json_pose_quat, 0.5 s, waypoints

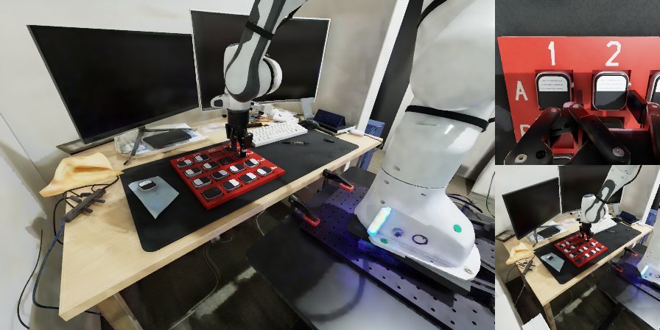R 489 43 33, 1 0 -100, -99 13 -1, 56. Camera -3 475 368, 61 -60 -52, -70 -72 1
{"arm": {"position": [0.489, 0.043, 0.033], "rotation": [0.004, -0.658, 0.753, -0.003], "gripper": 0.056}}

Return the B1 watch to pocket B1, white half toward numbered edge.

{"arm": {"position": [0.519, 0.239, 0.063], "rotation": [-0.002, -0.394, 0.919, 0.000], "gripper": 0.066}}
